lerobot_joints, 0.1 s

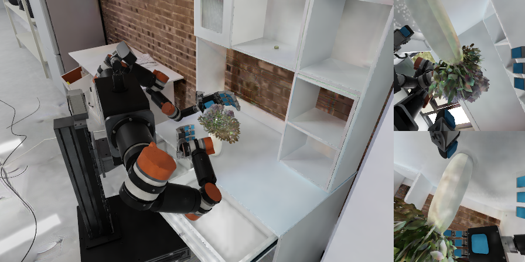R joints 146 -95 14 85 -132 35 -82, 375 0 70, 98 -15 -13, -17 -97 -17, 139, tips -101 -35 149, -161 -197 129, -133 -217 126, -104 -235 124. L joints -141 -84 -3 80 80 -56 -26, 456 46 260, -40 -92 -3, 92 -40 -4, 139, tips -104 37 147, -154 201 130, -124 216 129, -92 230 129. Camera -115 -1162 1019, 31 77 -56, 93 -37 0
{"right_j1.pos": 146.0, "right_j2.pos": -95.1, "right_j3.pos": 14.1, "right_j4.pos": 84.9, "right_j5.pos": -132.1, "right_j6.pos": 35.5, "right_j7.pos": -82.3, "right_grip.pos": 98, "right_thumb_x.pos": -100.7, "right_thumb_y.pos": -34.8, "right_thumb_z.pos": 149.3, "right_index_x.pos": -161.5, "right_index_y.pos": -197.4, "right_index_z.pos": 129.0, "right_middle_x.pos": -133.1, "right_middle_y.pos": -216.6, "right_middle_z.pos": 126.2, "right_ring_x.pos": -103.7, "right_ring_y.pos": -234.5, "right_ring_z.pos": 124.4, "left_j1.pos": -141.3, "left_j2.pos": -83.6, "left_j3.pos": -2.9, "left_j4.pos": 80.5, "left_j5.pos": 79.6, "left_j6.pos": -55.7, "left_j7.pos": -25.6, "left_grip.pos": 96, "left_thumb_x.pos": -103.7, "left_thumb_y.pos": 37.0, "left_thumb_z.pos": 146.8, "left_index_x.pos": -154.4, "left_index_y.pos": 200.9, "left_index_z.pos": 129.5, "left_middle_x.pos": -123.6, "left_middle_y.pos": 216.4, "left_middle_z.pos": 129.5, "left_ring_x.pos": -92.0, "left_ring_y.pos": 230.0, "left_ring_z.pos": 129.2}

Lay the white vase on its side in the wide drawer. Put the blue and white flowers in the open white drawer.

{"right_j1.pos": 146.0, "right_j2.pos": -95.0, "right_j3.pos": 14.1, "right_j4.pos": 85.0, "right_j5.pos": -132.0, "right_j6.pos": 35.5, "right_j7.pos": -82.0, "right_grip.pos": 100, "right_thumb_x.pos": -100.6, "right_thumb_y.pos": -34.9, "right_thumb_z.pos": 149.3, "right_index_x.pos": -160.9, "right_index_y.pos": -196.6, "right_index_z.pos": 129.6, "right_middle_x.pos": -132.6, "right_middle_y.pos": -215.9, "right_middle_z.pos": 126.7, "right_ring_x.pos": -103.4, "right_ring_y.pos": -233.9, "right_ring_z.pos": 124.7, "left_j1.pos": -141.5, "left_j2.pos": -83.0, "left_j3.pos": -2.5, "left_j4.pos": 80.5, "left_j5.pos": 78.7, "left_j6.pos": -54.5, "left_j7.pos": -25.3, "left_grip.pos": 98, "left_thumb_x.pos": -103.5, "left_thumb_y.pos": 37.0, "left_thumb_z.pos": 146.8, "left_index_x.pos": -154.0, "left_index_y.pos": 200.3, "left_index_z.pos": 129.9, "left_middle_x.pos": -123.4, "left_middle_y.pos": 216.0, "left_middle_z.pos": 129.7, "left_ring_x.pos": -92.1, "left_ring_y.pos": 230.1, "left_ring_z.pos": 129.2}
